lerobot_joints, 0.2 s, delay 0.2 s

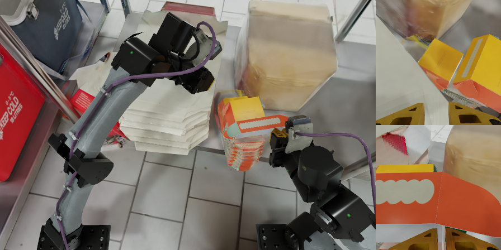R joints 32 32 37 -27 21 8, 241 -248 256, 92 16 -36, 17 -99 1, 1. L joints -41 132 155 -74 17 0, 377 -66 296, 27 -63 -73, -77 -60 23, 14. Camera -34 -18 875, 43 0 -90, -1 -100 0
{"right_j1.pos": 31.9, "right_j2.pos": 32.3, "right_j3.pos": 37.2, "right_j4.pos": -27.4, "right_j5.pos": 20.7, "right_j6.pos": 7.9, "right_grip.pos": 2, "left_j1.pos": -41.5, "left_j2.pos": 131.9, "left_j3.pos": 155.4, "left_j4.pos": -73.5, "left_j5.pos": 17.0, "left_j6.pos": -0.4, "left_grip.pos": 15}

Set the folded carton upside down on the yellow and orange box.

{"right_j1.pos": 31.7, "right_j2.pos": 31.7, "right_j3.pos": 36.9, "right_j4.pos": -25.5, "right_j5.pos": 22.1, "right_j6.pos": 8.4, "right_grip.pos": 0, "left_j1.pos": -41.2, "left_j2.pos": 133.5, "left_j3.pos": 157.9, "left_j4.pos": -73.7, "left_j5.pos": 19.5, "left_j6.pos": -1.9, "left_grip.pos": 14}
